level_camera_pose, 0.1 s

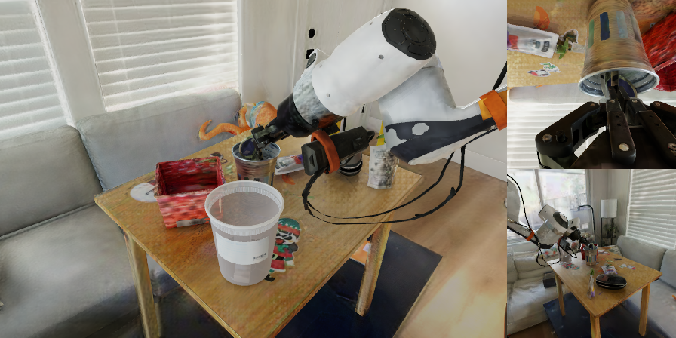R 15 294 583, -48 69 55, -77 -2 -64, 8. Camera 435, 0 52 85, 100 0 0
R504573396452569555423498436008

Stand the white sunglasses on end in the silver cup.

R503575397453569555423498437000
